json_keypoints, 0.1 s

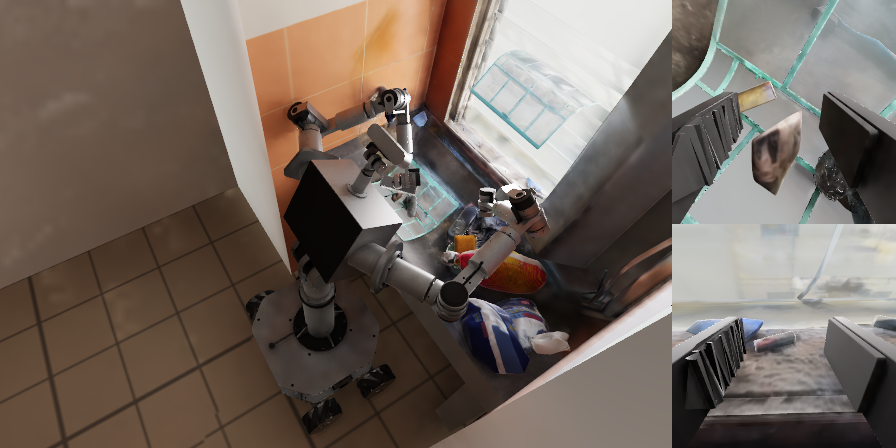R 682 -190 171, 96 -3 -29, -3 -100 1, 58. L 339 193 27, 44 36 -82, 64 -77 0, 56. Camera -468 -623 1440, 28 47 -84, 86 -51 0
{"right": {"points": [567.4, -186.2, 205.8, 683.6, -151.4, 171.2, 680.9, -229.2, 171.7]}, "left": {"points": [286.9, 149.3, 125.2, 363.8, 163.8, 26.5, 314.9, 222.3, 26.6]}}

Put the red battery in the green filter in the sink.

{"right": {"points": [574.9, -192.2, 206.3, 691.1, -156.2, 172.9, 689.1, -233.7, 172.8]}, "left": {"points": [286.7, 149.2, 125.0, 363.5, 163.8, 26.4, 314.8, 222.2, 26.4]}}
